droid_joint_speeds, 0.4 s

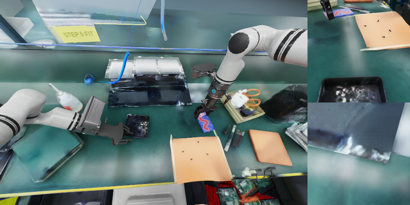R joints 60 94 -140 -41 82 77 9, 332 -237 53, -19 -4 -98, 24 -97 0, 53. L joints -28 -111 84 30 105 82 -58, 249 98 25, -10 -75 -65, -99 13 0, 23. Camera 135 34 529, 49 -8 -87, -5 -100 7

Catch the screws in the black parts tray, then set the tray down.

[0.00, 0.00, 0.00, 0.00, 0.00, 0.00, 0.00, 0.81, -0.09, 0.00, -0.03, -0.21, -0.03, -0.03, 0.14, 1.00]
